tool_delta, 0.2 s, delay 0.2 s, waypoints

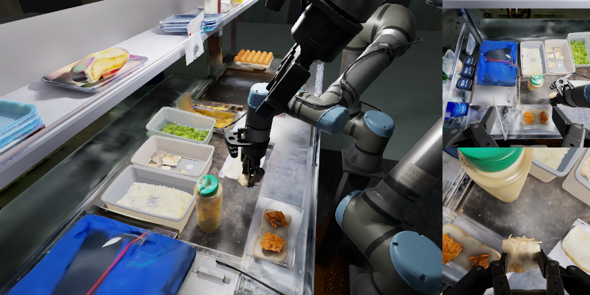R 90 611 635, -9 100 0, -26 -2 97, 50. L 77 215 411, -46 87 16, 31 -2 95, 88. Camera 740, 0 60 80, 100 0 0

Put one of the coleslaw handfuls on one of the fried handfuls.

R455423528504485534480 L500500500
